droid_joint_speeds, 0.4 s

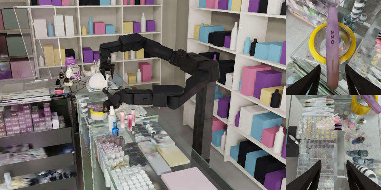R joints 69 154 -48 -42 -85 81 14, 559 -191 171, -1 56 -83, 100 0 0, 45. L joints 76 -27 -74 53 75 -30 -45, 651 115 63, 41 -58 -71, -82 -58 0, 45. Camera 987 1688 742, -32 -88 -34, -94 34 0

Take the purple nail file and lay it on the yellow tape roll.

[0.00, 0.00, 0.00, 0.00, 0.00, 0.00, 0.00, 0.53, 0.12, -0.32, 0.07, 0.39, 0.22, 0.06, -0.25, 0.54]
